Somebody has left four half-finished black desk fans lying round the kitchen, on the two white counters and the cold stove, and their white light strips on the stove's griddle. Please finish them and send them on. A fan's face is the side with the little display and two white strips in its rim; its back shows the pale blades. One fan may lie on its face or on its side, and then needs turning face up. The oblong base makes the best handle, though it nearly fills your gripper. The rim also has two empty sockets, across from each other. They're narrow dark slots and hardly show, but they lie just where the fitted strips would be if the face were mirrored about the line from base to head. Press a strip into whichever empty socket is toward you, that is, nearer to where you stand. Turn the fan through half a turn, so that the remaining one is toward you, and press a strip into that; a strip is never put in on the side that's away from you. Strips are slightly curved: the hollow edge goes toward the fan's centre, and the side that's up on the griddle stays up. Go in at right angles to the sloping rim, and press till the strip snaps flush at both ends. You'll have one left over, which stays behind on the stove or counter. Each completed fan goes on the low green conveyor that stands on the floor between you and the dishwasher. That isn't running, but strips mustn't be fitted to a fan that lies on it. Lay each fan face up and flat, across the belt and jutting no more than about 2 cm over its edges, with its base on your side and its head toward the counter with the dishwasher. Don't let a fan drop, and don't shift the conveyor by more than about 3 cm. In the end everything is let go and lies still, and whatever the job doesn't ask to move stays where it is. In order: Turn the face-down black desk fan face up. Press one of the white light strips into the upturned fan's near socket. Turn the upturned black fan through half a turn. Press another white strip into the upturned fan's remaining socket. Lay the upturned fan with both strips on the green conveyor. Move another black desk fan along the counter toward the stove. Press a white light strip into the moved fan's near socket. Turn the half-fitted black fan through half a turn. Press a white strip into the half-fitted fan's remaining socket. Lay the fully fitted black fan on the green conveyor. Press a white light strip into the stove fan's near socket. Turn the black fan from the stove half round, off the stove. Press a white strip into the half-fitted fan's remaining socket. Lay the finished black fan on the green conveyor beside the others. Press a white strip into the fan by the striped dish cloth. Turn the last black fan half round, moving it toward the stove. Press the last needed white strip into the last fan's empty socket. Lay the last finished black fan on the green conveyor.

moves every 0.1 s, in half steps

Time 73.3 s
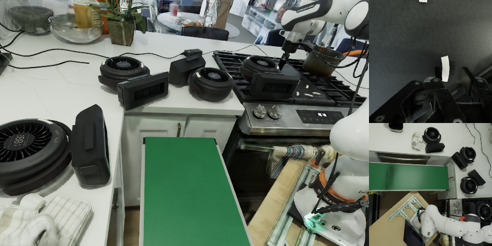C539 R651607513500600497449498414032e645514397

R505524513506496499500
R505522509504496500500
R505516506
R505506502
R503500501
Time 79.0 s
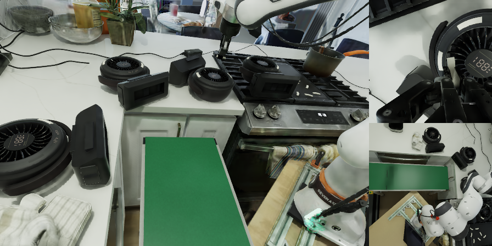C539 R550577454504594534486534407011e629490347

R461498331518496495490
R477506332519496497490
R485510335519496497490e552500390
R499522393515500499490e539500431
R507532447512504501490
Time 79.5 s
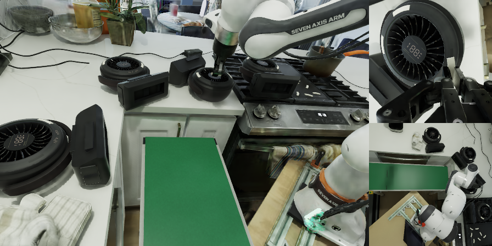C539 R544583424506591542494542410011e633490330

R510530497507506505490
R507526523503508505490
R499510525501508506490
R493496522501506506490
R489488519501506506490
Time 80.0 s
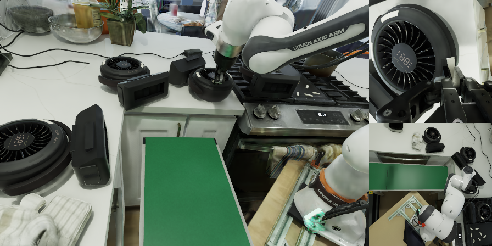C539 R546589424506590543494544410011e633490330

R490484516501506506490
R491482513502506504490
R491482513502506504490
R491484513502506504490
R491486509
